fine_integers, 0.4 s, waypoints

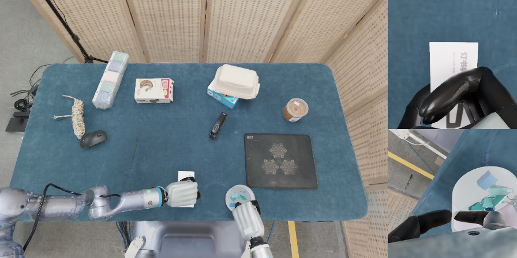R 210 -228 39, 21 -32 -92, 83 56 0, 1, tips 5 101 102, -10 110 137, -18 87 88, -34 86 78, -50 86 70. L 282 2 38, 20 0 -98, 0 -100 0, 53, tips -8 91 121, 4 135 142, 15 84 91, 30 86 78, 46 87 67. Camera 226 -29 851, 34 0 -94, 1 -100 0
20953,-22761,3873,13058,24535,-2661,67,534,10075,10204,-964,10958,13690,-1763,8725,8779,-3350,8607,7785,-5048,8555,7001,28161,179,3767,-31238,28,-3197,5291,-824,9140,12086,403,13459,14225,1517,8426,9118,2955,8554,7754,4611,8746,6706

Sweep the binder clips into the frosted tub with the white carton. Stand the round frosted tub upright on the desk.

21026,-22512,3892,12931,24598,-2601,4000,422,9932,10809,-997,11544,13976,-1763,8725,8776,-3351,8606,7787,-5048,8555,7004,28180,269,3671,-31221,11,-3190,8863,-824,9135,12093,390,13562,14233,1517,8426,9117,2955,8554,7754,4611,8746,6706
